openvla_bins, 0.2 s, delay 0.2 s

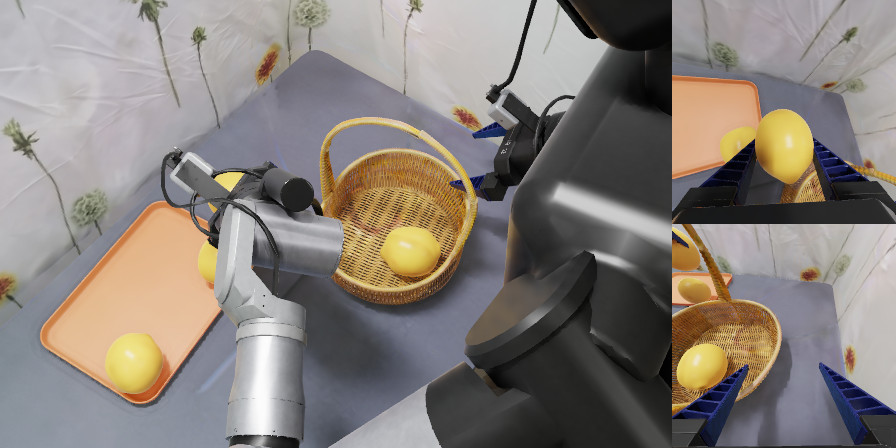R 205 -103 1093, -72 2 69, 43 -77 47, 103. L -142 -37 992, -32 -22 92, 60 -80 2, 68. Camera 968, 0 -54 -84

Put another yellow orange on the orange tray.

128 128 128 128 128 128 255 108 127 137 130 119 118 143
